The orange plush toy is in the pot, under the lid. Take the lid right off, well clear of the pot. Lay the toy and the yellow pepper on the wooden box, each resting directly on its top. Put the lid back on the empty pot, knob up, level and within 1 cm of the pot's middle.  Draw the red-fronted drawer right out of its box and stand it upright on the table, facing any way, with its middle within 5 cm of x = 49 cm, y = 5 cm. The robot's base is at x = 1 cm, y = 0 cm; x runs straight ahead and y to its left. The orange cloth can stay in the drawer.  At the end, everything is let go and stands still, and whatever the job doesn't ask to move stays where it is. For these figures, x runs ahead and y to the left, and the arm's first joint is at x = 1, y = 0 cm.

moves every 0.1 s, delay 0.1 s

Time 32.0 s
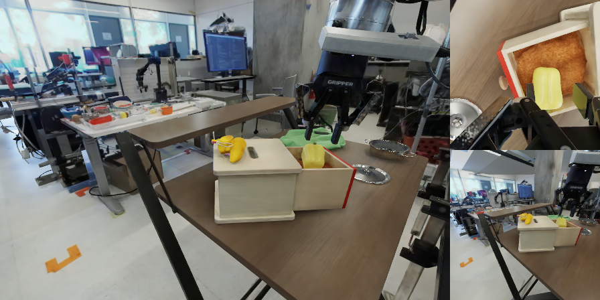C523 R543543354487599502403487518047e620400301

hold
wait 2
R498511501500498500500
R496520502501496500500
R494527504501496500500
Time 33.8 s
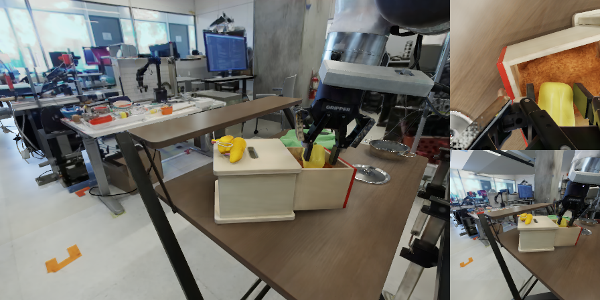C523 R543554353487599502402487514047e614406304

R494510506
R494509506
R496507504
R497503502
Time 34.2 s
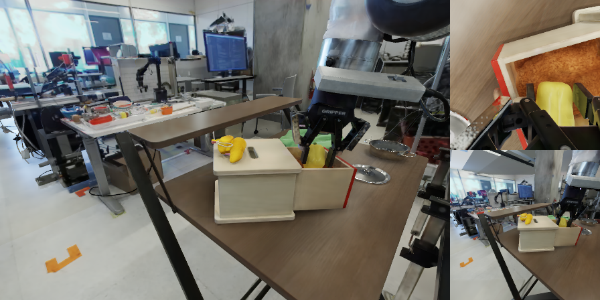C523 R542556354487599502402487514047e612407305

hold
R500498499
R501497498
R502498498
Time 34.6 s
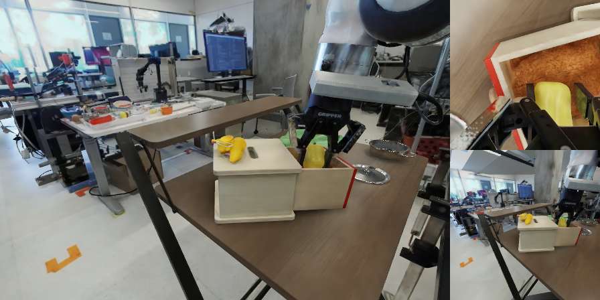C523 R541557355487599502402487514047e611409306

R502498498
R502498498
R502498498
R502498498
R502498498
R502498498
R502498498
R502498498500500500460
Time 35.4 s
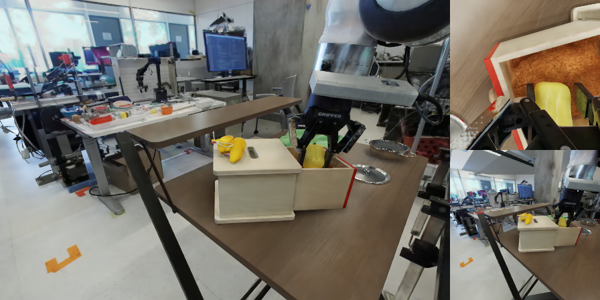C523 R541557355487599502402487514047e611409306

R502498498500500500460
R502498499500500500460
R502499499500500500463
R501499499500500500465
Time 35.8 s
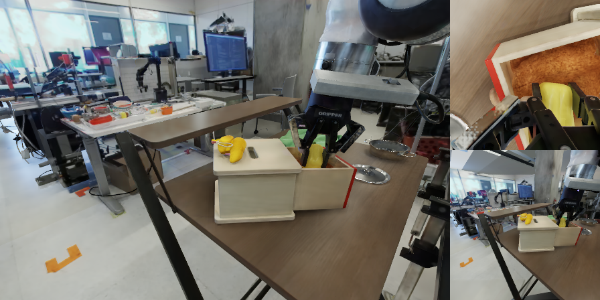C523 R541556355487599502402487514035e611408306

R501500499500500500465
R500500500500500500465
hold
hold
